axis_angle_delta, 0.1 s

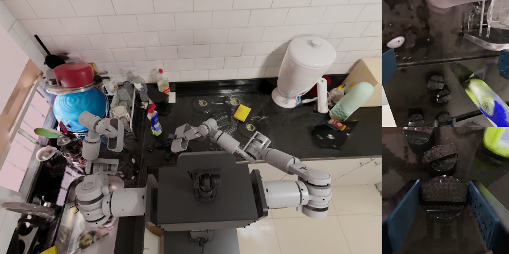R 428 185 48, 16 68 -72, 97 -24 -1, 42. L 407 414 154, 29 -1 -96, 96 -3 29, 94. Camera -170 41 1221, 52 -1 -86, -5 -100 -2

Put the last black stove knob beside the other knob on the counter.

right position: 0.1 0.8 -0.4; rotation: 1.00 0.06 -0.06 0.4; gripper: 2.8
left position: -0.1 0.0 -0.2
